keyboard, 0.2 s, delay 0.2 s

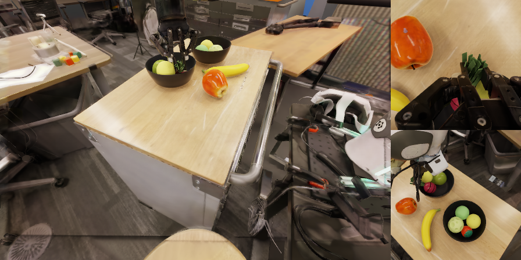R -50 217 449, 12 92 -38, -96 0 -29, 23. Camera 305, -1 74 67, 100 2 0

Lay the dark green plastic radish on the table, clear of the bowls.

> d4 r32 s3 x23
